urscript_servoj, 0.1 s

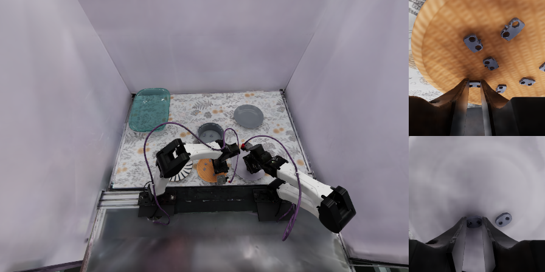R joints 33 49 21 -31 0 2, 153 -201 28, 42 28 -87, 53 -85 -2, 20. L joints -66 115 80 -55 0 105, 188 -22 18, -1 2 -100, -17 99 2, 16. Camera -179 38 941, 51 1 -86, -2 -100 -2
servoj([0.5845, 0.8548, 0.3654, -0.5480, -0.0029, 0.0427]) # right
rq_move(199) # right
servoj([-1.1510, 2.0157, 1.3966, -0.9584, -0.0072, 1.8325]) # left
rq_move(210) # left

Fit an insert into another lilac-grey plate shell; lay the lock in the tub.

servoj([0.5777, 0.8596, 0.3796, -0.5637, -0.0096, 0.0469]) # right
rq_move(255) # right
rq_move(255) # left
